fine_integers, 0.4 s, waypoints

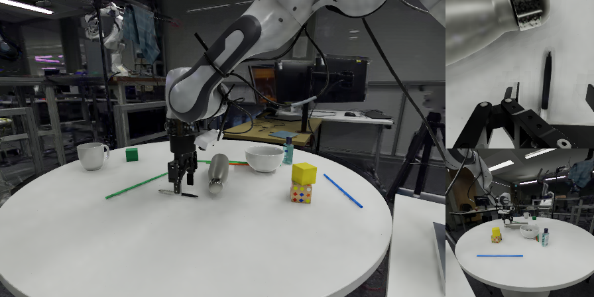R 673 129 27, -2 2 -100, -32 95 2, 77. Camera 185 591 328, 58 -77 -26, -80 -60 1
67342,12874,2690,5115,-30799,-334,7694

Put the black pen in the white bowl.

69446,13402,879,5105,-30888,-76,7760
